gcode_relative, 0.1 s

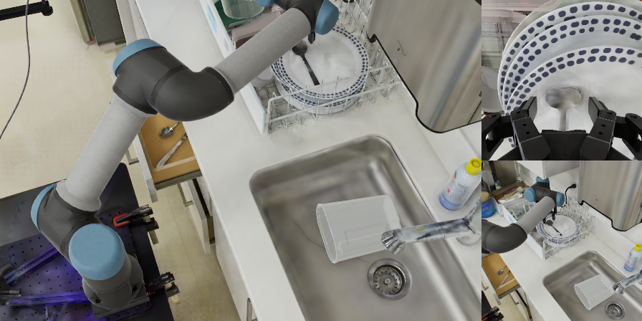R 682 431 121, 0 -16 -99, 100 2 0, 62. Camera 132 -587 1419, 17 47 -86, 94 -34 0

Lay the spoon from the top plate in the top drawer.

G91 G1 X0.3 Y0.1 Z-1.0 A0.0 B0.0 C0.0 S61.9
